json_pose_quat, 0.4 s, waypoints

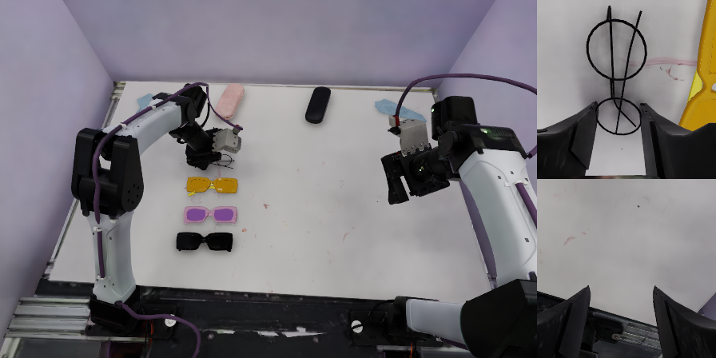R 268 -313 173, 30 12 -94, 36 -93 -1, 64. L 440 187 21, 4 -34 -94, -100 -2 -4, 43. Camera -46 -12 778, 49 1 -87, 3 -100 0
{"right": {"position": [0.268, -0.313, 0.173], "rotation": [0.034, -0.969, -0.182, -0.162], "gripper": 0.064}, "left": {"position": [0.440, 0.187, 0.021], "rotation": [0.107, 0.699, -0.693, 0.138], "gripper": 0.043}}

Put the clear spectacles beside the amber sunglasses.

{"right": {"rotation": [0.035, -0.969, -0.182, -0.163], "gripper": 0.063}, "left": {"position": [0.440, 0.186, 0.024], "gripper": 0.063}}
